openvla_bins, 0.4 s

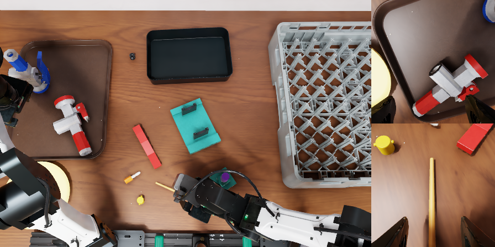R -3 189 842, -64 -3 77, 40 -87 30, 44. L -412 -34 771, -13 27 95, 27 -92 29, 58. Camera 898, 0 -34 -94

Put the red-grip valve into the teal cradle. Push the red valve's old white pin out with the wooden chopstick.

128 128 128 128 128 128 124 129 140 144 134 149 71 163
